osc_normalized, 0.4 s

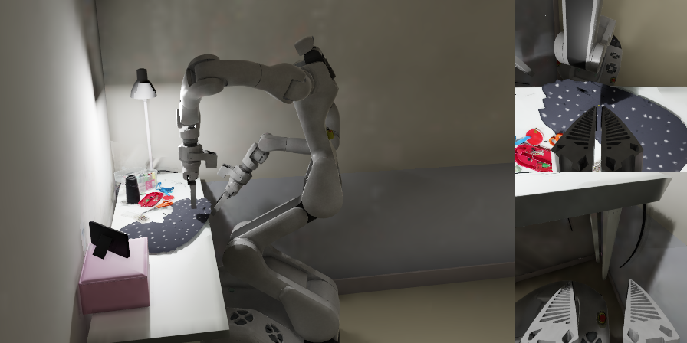R 246 -240 -139, 58 0 -82, -1 -100 0, 119. L 244 155 49, 0 0 -100, -29 96 0, 11. Base. Camera -218 1860 820, 12 -93 -34, -99 -13 0

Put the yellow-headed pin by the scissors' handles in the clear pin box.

[0.000, 0.000, 0.000, 0.000, 0.000, 0.000, -0.98, 0.010, -0.014, -0.009, -0.007, -0.016, -0.006, 0.81, 0.000, 0.000, 0.000]
